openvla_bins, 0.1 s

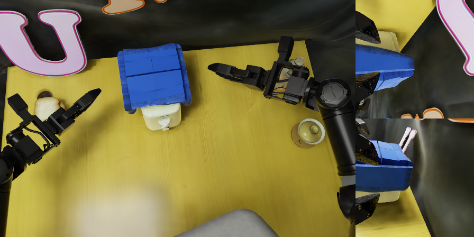R 115 -152 905, -79 -27 55, 54 14 83, 53. L -251 -75 889, 58 -62 53, 48 -26 -84, 54. Camera 1018, 0 -29 -96

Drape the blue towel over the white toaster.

132 128 118 128 127 128 183 124 130 118 128 128 128 186
